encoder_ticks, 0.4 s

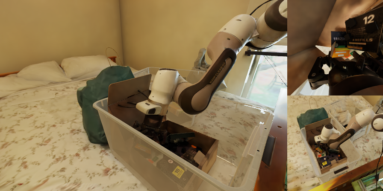R joints 2 49 41 -105 -31 156 -77, 502 490 -15, 3 36 -93, -73 -63 -27, 88. Camera 168 783 441, 68 -60 -42, -66 -75 -1
2068,2607,2514,851,1697,3818,1172,88

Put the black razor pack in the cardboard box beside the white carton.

2064,2640,2521,871,1692,3836,1162,88
